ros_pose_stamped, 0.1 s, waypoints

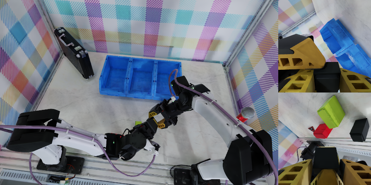R 190 -91 171, -18 68 -71, -56 -67 -49, 39. L 184 -82 161, 82 -50 -28, 6 56 -83, 31. Camera -128 -44 833, 57 4 -82, 10 -99 2
right_pose: {position: {x: 0.1897, y: -0.0914, z: 0.1709}, orientation: {x: -0.893, y: 0.242, z: 0.191, w: 0.328}}
right_gripper: {position: 0.0395}
left_pose: {position: {x: 0.1838, y: -0.0815, z: 0.1605}, orientation: {x: -0.195, y: 0.775, z: -0.427, w: 0.423}}
left_gripper: {position: 0.0308}

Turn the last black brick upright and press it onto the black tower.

right_pose: {position: {x: 0.1900, y: -0.0928, z: 0.1733}, orientation: {x: -0.895, y: 0.239, z: 0.189, w: 0.326}}
right_gripper: {position: 0.0560}
left_pose: {position: {x: 0.1841, y: -0.0811, z: 0.1598}, orientation: {x: -0.195, y: 0.773, z: -0.424, w: 0.430}}
left_gripper: {position: 0.0236}
